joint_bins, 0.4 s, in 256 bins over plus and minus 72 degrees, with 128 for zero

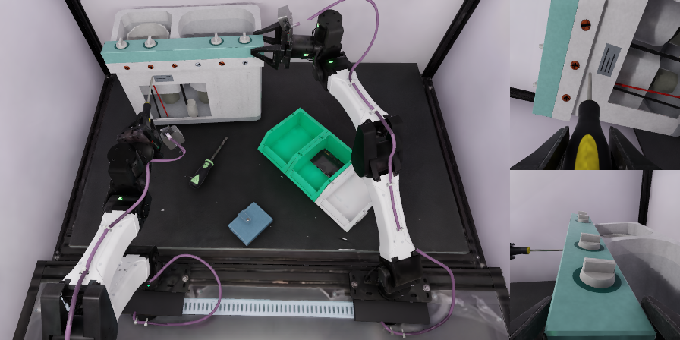R joints 20 146 137 14 -68 6, 540 51 311, 4 100 3, 100 -4 -1, 57. L joints 0 48 20 25 -5 74, 330 316 255, 99 8 -6, -4 -28 -96, 26. Camera -176 22 955, 47 3 -88, 4 -100 -1

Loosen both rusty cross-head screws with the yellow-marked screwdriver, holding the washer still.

128 128 128 128 128 128 151 129 128 128 128 129 128 45
